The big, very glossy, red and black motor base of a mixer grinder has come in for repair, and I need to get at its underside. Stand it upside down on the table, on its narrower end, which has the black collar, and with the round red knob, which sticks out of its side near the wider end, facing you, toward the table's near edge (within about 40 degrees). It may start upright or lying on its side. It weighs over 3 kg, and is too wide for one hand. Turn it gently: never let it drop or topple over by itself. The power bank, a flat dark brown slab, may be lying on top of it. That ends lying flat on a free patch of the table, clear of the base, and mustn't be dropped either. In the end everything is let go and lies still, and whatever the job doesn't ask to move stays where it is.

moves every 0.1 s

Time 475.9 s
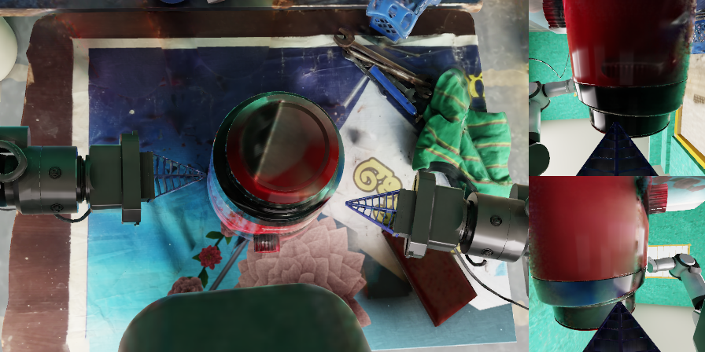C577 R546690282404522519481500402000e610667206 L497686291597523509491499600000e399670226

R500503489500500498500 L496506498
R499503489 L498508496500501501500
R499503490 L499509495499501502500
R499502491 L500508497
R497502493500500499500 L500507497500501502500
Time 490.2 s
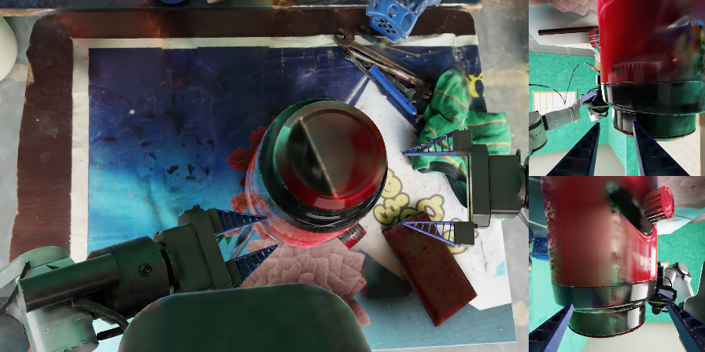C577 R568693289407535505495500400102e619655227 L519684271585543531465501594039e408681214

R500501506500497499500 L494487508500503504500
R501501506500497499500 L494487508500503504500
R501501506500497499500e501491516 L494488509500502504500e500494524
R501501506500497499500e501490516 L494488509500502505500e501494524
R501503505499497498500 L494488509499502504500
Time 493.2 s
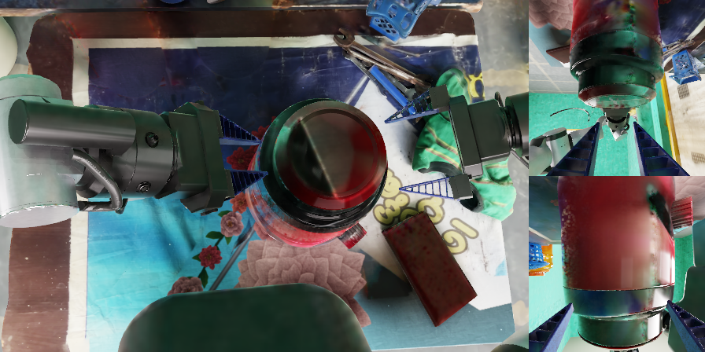C577 R565693301411542485517501401102e612646255 L515663291570570514480500598039e415654260

R498501501 L501496503499502501500
R498501502 L501497503499502501500
Re499495505 L501497502
Re499495504
R501502499
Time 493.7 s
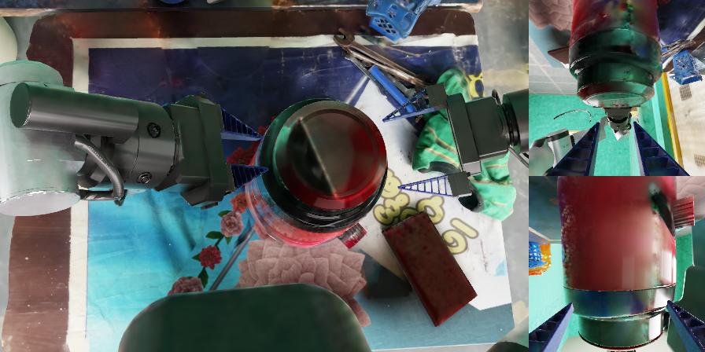C577 R565693301411542484518501402102e610646257 L515662292570571513482501598039e416653262

hold
hold
hold
hold
hold
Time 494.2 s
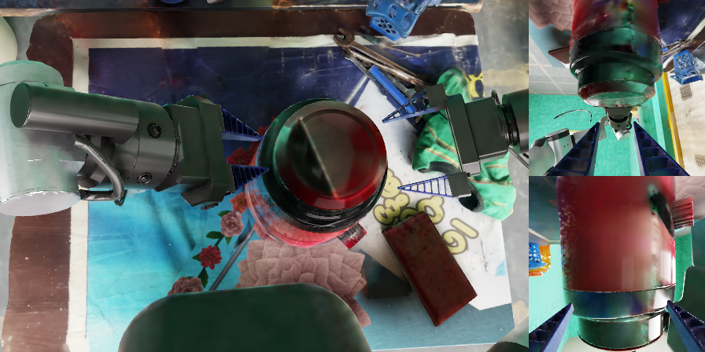C577 R565693301411542484518500402102e611646257 L515662292570570512482500598039e416653262

hold
hold
hold
R496500499 L504501501
R492500498 L507502502
R491500497 L508502502
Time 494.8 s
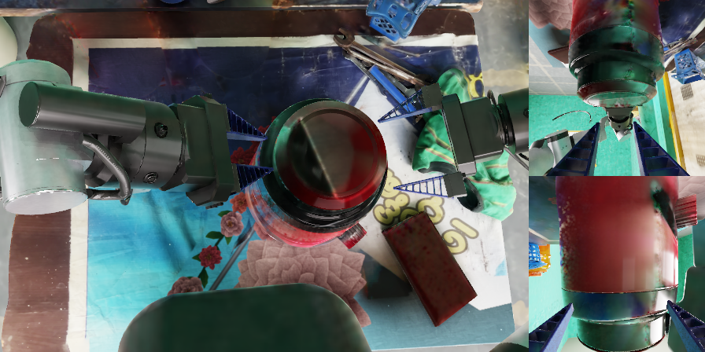C577 R562693301411542484518501402102e611645256 L517662292570571512482500598039e417653263

R491500497 L508502502
R493500498 L509502502
R494500498 L509502502
R495498499 L509502502
R495498498499499500500e501495502 L508502502
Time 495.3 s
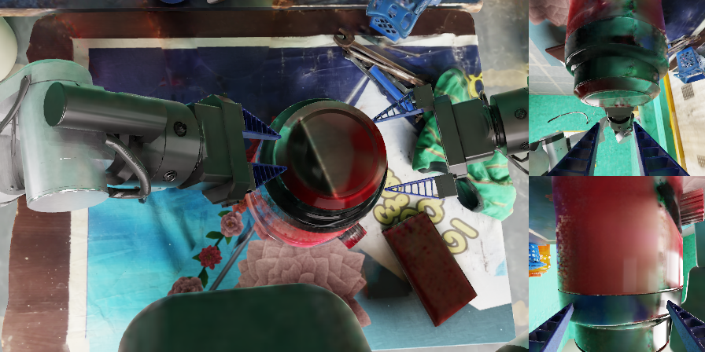C577 R560693301411543484517500402102e613645254 L521663293570571512482500598039e420653264

R495497498e499496503 L508502502
R495497498500498502500 L509502503
R495496498500498503500 L505501502
R494495497500498503500
R492494497
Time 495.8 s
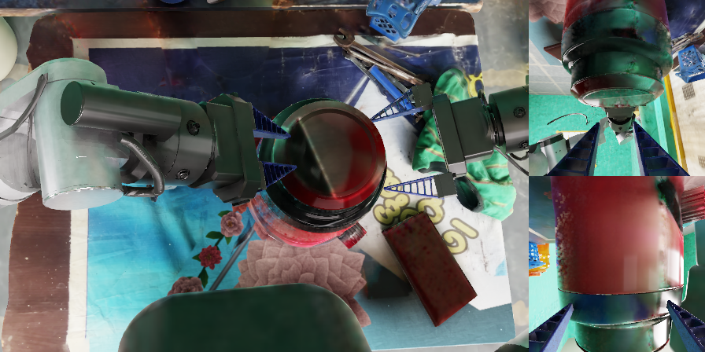C577 R559693301411542484518500402102e613643255 L524664294570571512483500598039e422653265

R491492497
R488491496500499500500
R486489496500499499500
R484488495500499499500
R484488495500499498500e507483495
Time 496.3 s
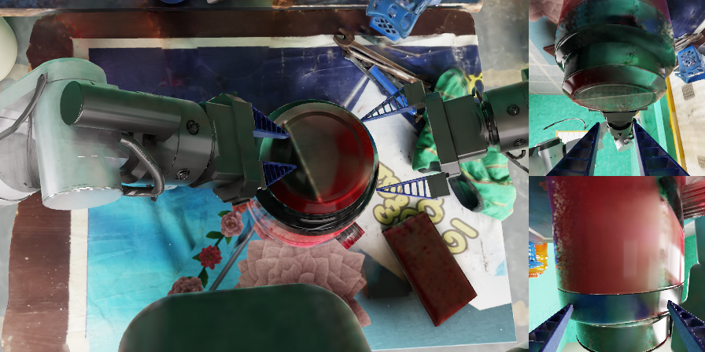C577 R555689300412545484518500402103e616639252 L524664294570571512482500598039e422653265

R485489496501499498500e506484496
R485490496501499498500
R483490495500499498500
R483490495500499498500
R486492496501499498500
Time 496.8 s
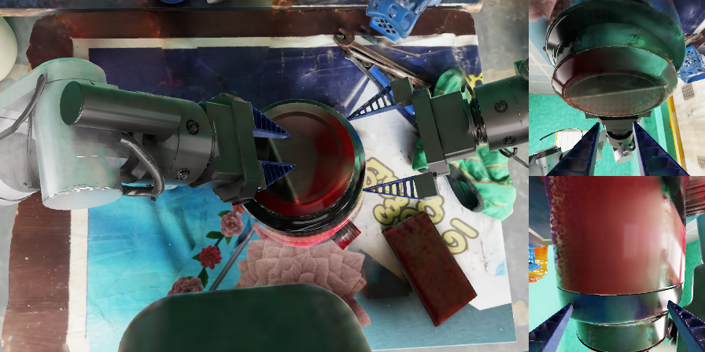C577 R549685299415551484518500402104e618632250 L524664294570570512482500598039e422653265

R486494495501499498500
R485494495500499498500
R483493495500499498500
R485494495500499497500
R486496495501499497500 L495501499
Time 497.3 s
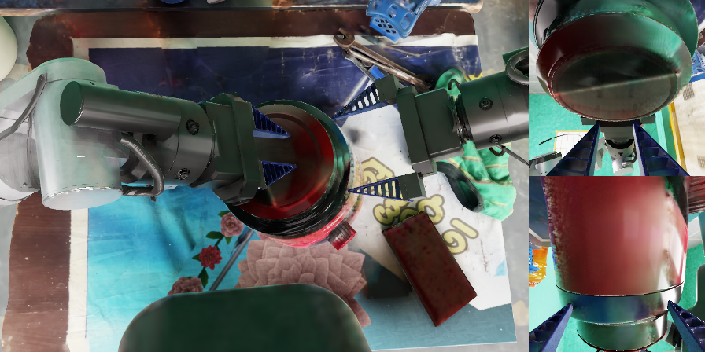C577 R543681298418555485518500402104e619628249 L523664294570571512482500598039e422653265

R486497495 L489501497
R486497495500499498500 L486501496
R487498496500500497500 L485501497
R490499496500500497500 L488501497
R490499496500499497500 L489502497
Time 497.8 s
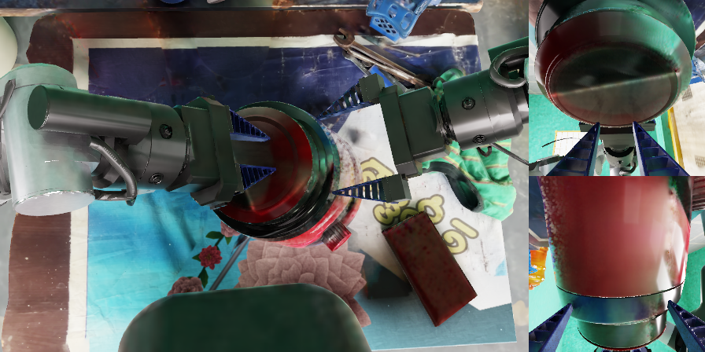C577 R537679297420559485518500402104e619625249 L517664293570570513482501598039e417654262

R488499496501499497500 L487502496
R487499495501500497500 L486503497
R487500496 L486503497
R493501497500500498500 L491502498
R492502497 L491502498
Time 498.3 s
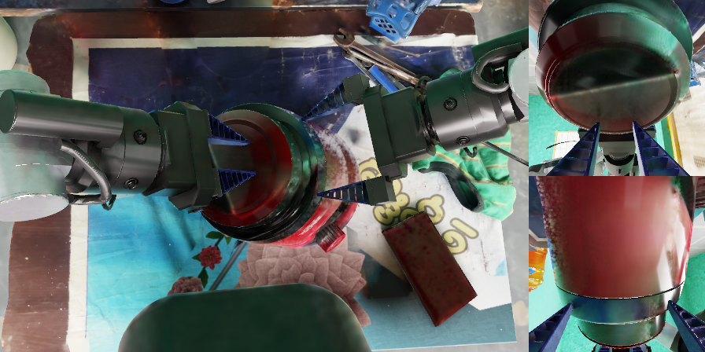C577 R532677295422562486518500402104e619623250 L511666292570570513482500598039e412655258

R490501497500499498500 L489502496501500499500
R488501496500499497500 L486503496501500498500
R489501496 L488502497
R488501496 L488502498500500498500
R487500496 L487502497500500497500e493510486
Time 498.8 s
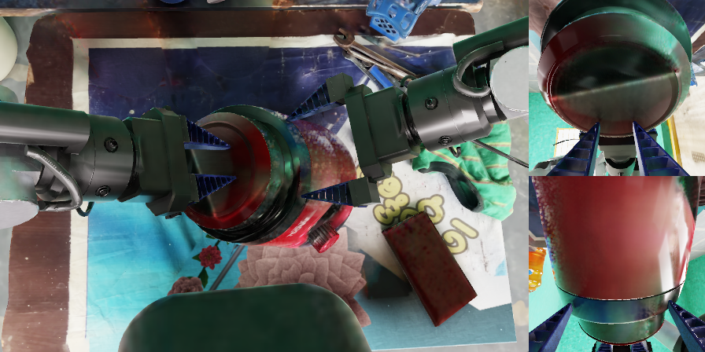C577 R526676295424564486518500402104e618623252 L504667290572568513482500598039e407658252

R487500495 L486503496500500497500
R490500496 L489502497
R489500496 L490502497500500498500
R487499496 L488502497
R486498495 L487503497501500498500
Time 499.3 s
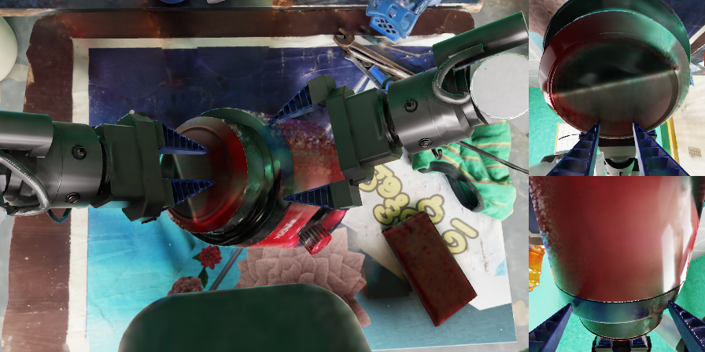C577 R520675293424564486518500402104e617624254 L498668289574565514482500598039e403661245

R488498496500500499500 L490503497
R488498496 L489503497500500498500
R487499496 L487504497500501497500
R487499497e496508505 L486504497
R498498499e500505500 L488504498500500497500
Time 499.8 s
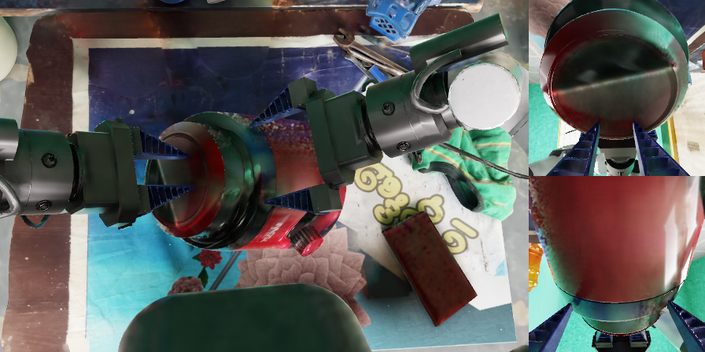C577 R514674292425565486518500402104e616625256 L492669288577562514482500598039e399664238

R509495501 L490504498500500497500
R514495504 L491504498500500497500
R512501504500500501484 L492504498
R511508503500500502484 L494503498500500498500
R512511503499501502491 L495503498
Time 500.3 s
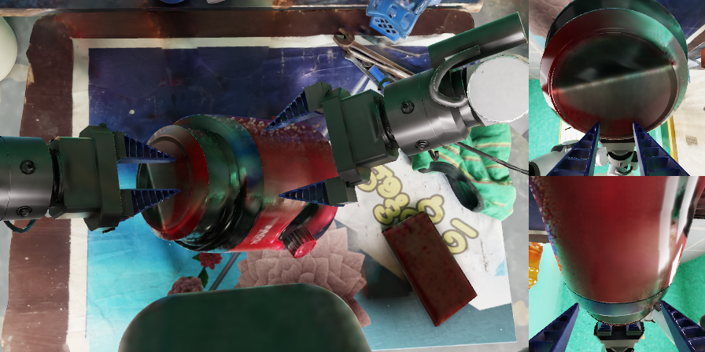C577 R520675293424563485519501402089e617625254 L488671287579559514482500598039e398666232

R512510503 L495503498500500498500
R508506503 L497502499
R508506502 L497502499
R510508502499500502500 L497502499
R511510503 L497502499
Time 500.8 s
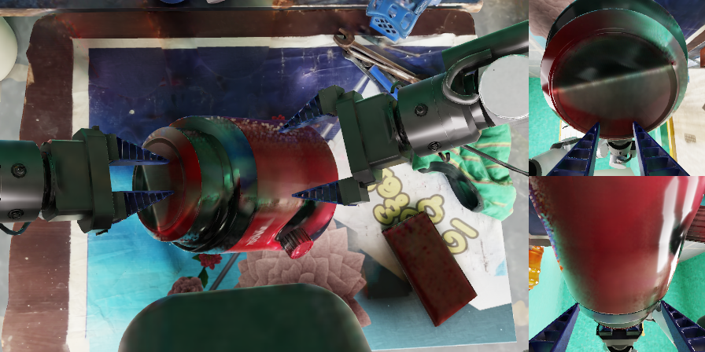C577 R525679294423562485519500402088e618627252 L486672287580558514482500598039e397667229

R511510504 L497502499
R511510503500501502500 L497502499
R511510502 L496502499
R508507502 L497502499
R507506502 L498502499
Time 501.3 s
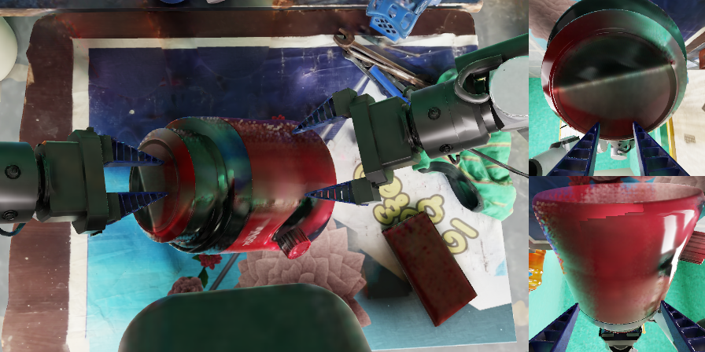C577 R529683295421560486518501402088e619629251 L484672286580558514482500598039e397667228

R509508502499500501500 L498502499500500499500
R511510503 L497502499
R511510503499500501500 L497503499
R511511502 L497503498
R512511502499501501500 L497503498
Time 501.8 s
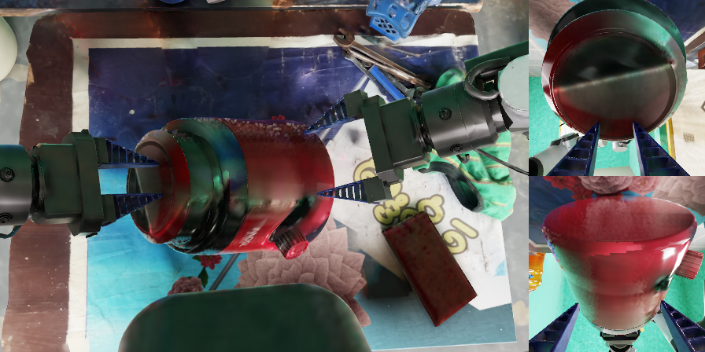C577 R535687296421559485519500402088e618631250 L483673286581557515482500598039e397667226

R508508501 L497502499
R509508502 L498502499500500499500
R510508502 L498502499
R512510502 L498502499
R512510502 L498502499500501498500
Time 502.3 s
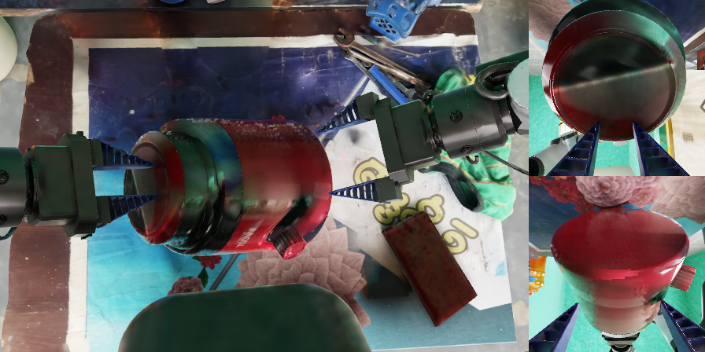C577 R540691297420558485518500402088e618633250 L481674286581556515482500598039e396668224

R512510502e498511499 L498502499
R512510502499500501500e498511499 L499502499
R508506502 L500501498
R506509502 L499501498500500499500
R504512501 L499502498500500498500
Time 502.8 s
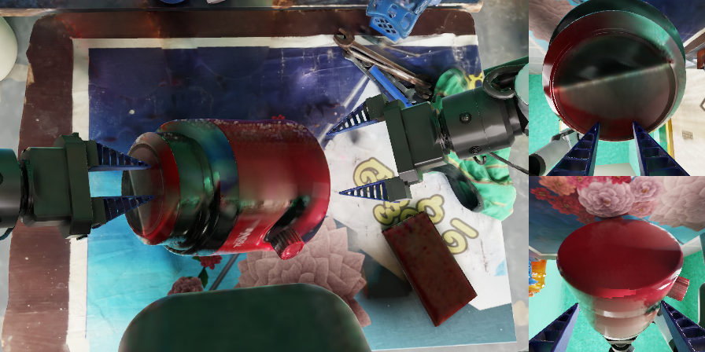C577 R544695298420558485519500402088e618637250 L480675286582555515482500598039e396668223

R505515500 L499501499
R506516500 L499501499500501498500
R506516500 L499501499
R505515500 L500501499500500498500
R505514500 L500501498
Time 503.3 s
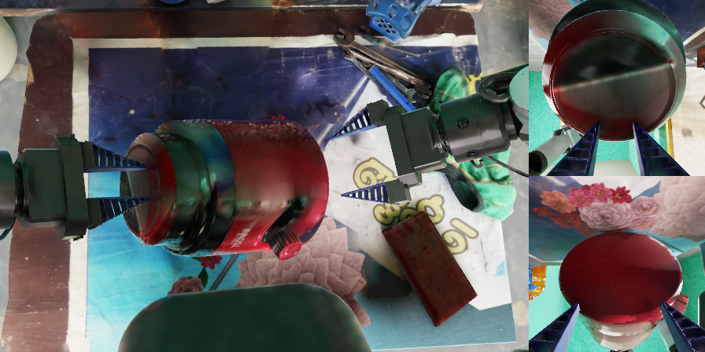C577 R546702298420558485519500402088e616641251 L479675286583553515482500598039e397669221

R500514499 L499501498500500498500
R494513498 L499501498
R491513497 L499501499
R491513497 L499501499500501498500
R491513497 L499501499
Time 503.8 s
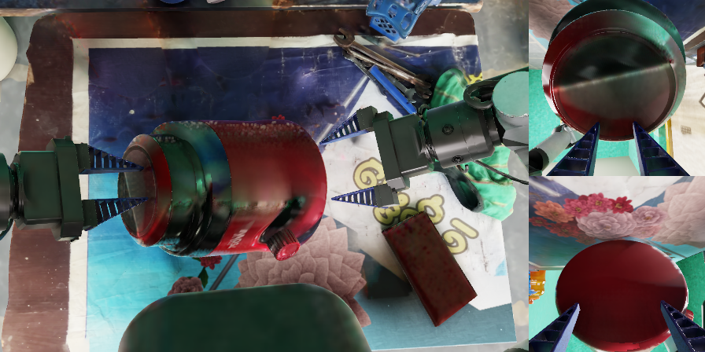C577 R543709298420558485518500402088e615645252 L478676285584552515482500598039e397670219

R492513497 L499502498
R494511497 L500501498500500498500
R492510497 L500501498
R490510497 L499502499
R489510496 L499502499
